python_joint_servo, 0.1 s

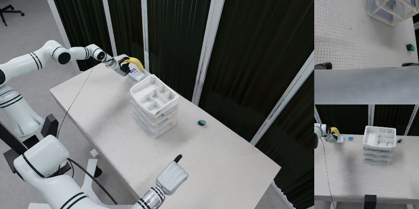R joints 5 -65 4 -92 -88 84 -4, 344 -381 173, 43 53 -73, 85 2 52, 106, tips -23 66 141, -31 158 141, -33 83 87, -45 85 69, -60 79 59. L joints -81 -94 34 -20 2 -26 193, 661 345 137, 98 18 9, 4 23 -97, 32, tips -11 94 118, 6 122 147, 14 81 85, 30 85 76, 47 83 69. Camera 79 -583 967, 43 48 -76, 75 -67 0
right.servo_j([0.094, -1.126, 0.067, -1.605, -1.537, 1.460, -0.072])
right.gripper.move(0.106)
right.move_thumb(-0.023, 0.066, 0.141)
right.move_index(-0.031, 0.158, 0.141)
right.move_middle(-0.033, 0.083, 0.087)
right.move_ring(-0.045, 0.085, 0.069)
right.move_little(-0.060, 0.079, 0.059)
left.servo_j([-1.414, -1.638, 0.587, -0.356, 0.029, -0.459, 3.371])
left.gripper.move(0.032)
left.move_thumb(-0.011, 0.094, 0.118)
left.move_index(0.006, 0.122, 0.147)
left.move_middle(0.014, 0.081, 0.085)
left.move_ring(0.030, 0.085, 0.076)
left.move_little(0.047, 0.083, 0.069)

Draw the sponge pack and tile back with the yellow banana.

left.servo_j([-1.445, -1.562, 0.567, -0.338, 0.022, -0.704, 3.405])
left.gripper.move(0.000)
